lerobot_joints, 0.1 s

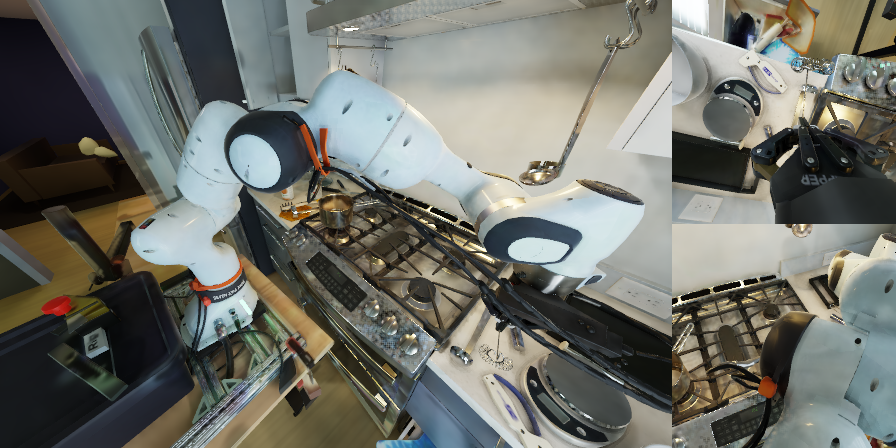R joints -61 40 3 -80 -1 121 -66, 380 -619 155, 0 1 -100, -13 99 1, 1. Camera -59 -538 639, 57 58 -58, 69 -72 -3
{"j1.pos": -61.0, "j2.pos": 40.4, "j3.pos": 3.4, "j4.pos": -80.3, "j5.pos": -0.9, "j6.pos": 120.7, "j7.pos": -66.0, "grip.pos": 1}

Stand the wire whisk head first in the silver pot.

{"j1.pos": -60.9, "j2.pos": 39.6, "j3.pos": 3.7, "j4.pos": -81.3, "j5.pos": -0.6, "j6.pos": 121.2, "j7.pos": -65.7, "grip.pos": 0}
